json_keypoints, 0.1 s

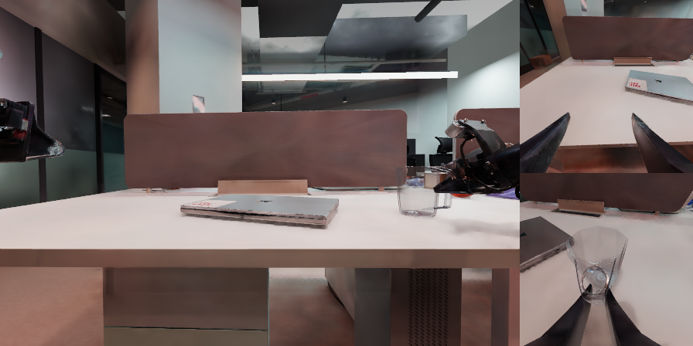R 409 -355 62, 86 32 -39, 34 -94 -2, 18. L 245 295 130, 98 -5 -17, -5 -100 0, 88. Camera -41 -7 105, 100 2 -2, 2 -100 -1
{"right": {"points": [305.6, -393.0, 108.5, 402.8, -336.8, 62.0, 415.7, -372.9, 61.2]}, "left": {"points": [127.0, 301.7, 151.0, 242.2, 241.5, 130.5, 247.9, 349.1, 130.0]}}

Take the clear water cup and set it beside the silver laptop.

{"right": {"points": [305.2, -392.3, 118.1, 405.6, -344.6, 71.5, 412.3, -363.5, 71.1]}, "left": {"points": [132.1, 298.4, 156.9, 245.9, 236.4, 134.2, 253.3, 344.0, 133.6]}}
